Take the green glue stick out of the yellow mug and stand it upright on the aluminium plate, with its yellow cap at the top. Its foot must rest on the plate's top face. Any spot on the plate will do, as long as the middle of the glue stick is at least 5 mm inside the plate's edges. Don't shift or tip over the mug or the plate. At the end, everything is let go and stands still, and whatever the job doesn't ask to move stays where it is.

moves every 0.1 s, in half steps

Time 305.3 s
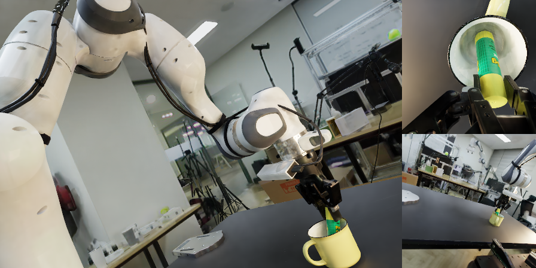C496 R556571422502600500472500596030e481423387

R499428497
R496402494
R491386490
R485370488497498503490
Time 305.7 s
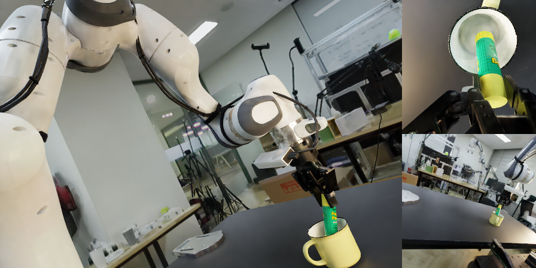C496 R559561423504600503473498596030e478418384

R481362487497494503490
R461370513498486499490
R441382540501478496490
R427412558501476496490
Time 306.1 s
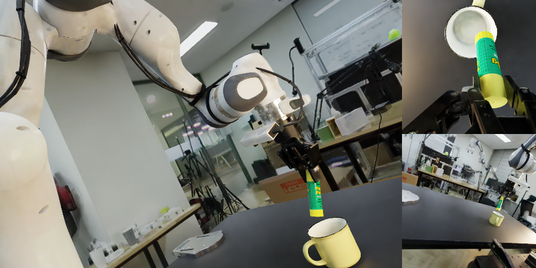C496 R556545428505600506467496594030e470410380

R420438567500476496490
R423456565500476496490
R442470547498482495490
R450474548500484494490
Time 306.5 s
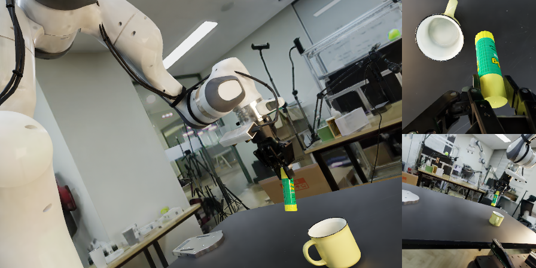C496 R546540439506599509457494590030e464406379

R453474551501482492490
R450474560501482492490
R456476550501484492490
R455476554501484492490
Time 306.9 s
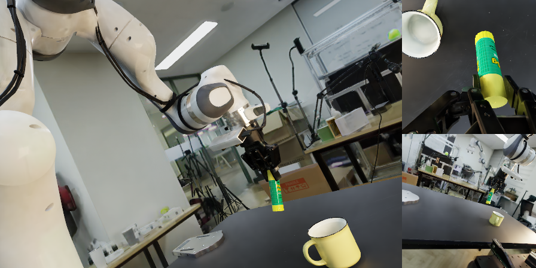C496 R540539448507599512450493587030e462406380

R453478557502482490490
R449478564503482491490
R457480552503484492490
R457482554503484492490
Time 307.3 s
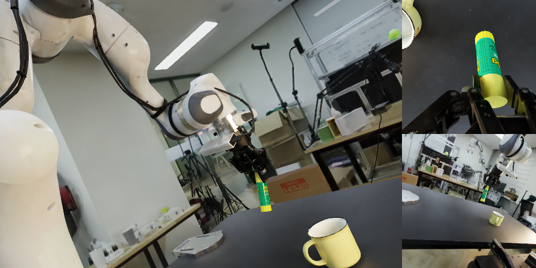C496 R532539459509598516442492581030e460406382

R455484558502484490490
R452486567502480490490
R458488557501484492490
R459492559503484492490
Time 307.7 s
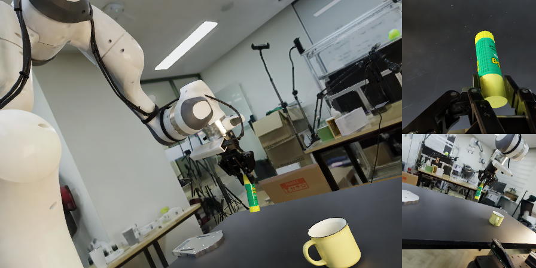C496 R524537469510598519435491576030e458406384

R461496565503484491490
R460498575504482489490
R468500565502484490490
R466500570502484490490
